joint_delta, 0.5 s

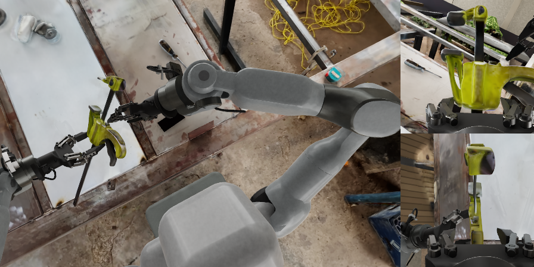R joints 96 46 -100 112 -146 -22 33, 418 44 374, 31 73 -61, -4 -63 -77, 69. L joints 86 32 -45 -101 -109 12 59, 436 139 289, 13 -94 -32, -88 -26 40, 79. Camera 87 -35 1103, 25 -14 -96, -48 -88 0

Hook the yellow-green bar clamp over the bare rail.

R471530503503484524461496 L500500500500500500500461
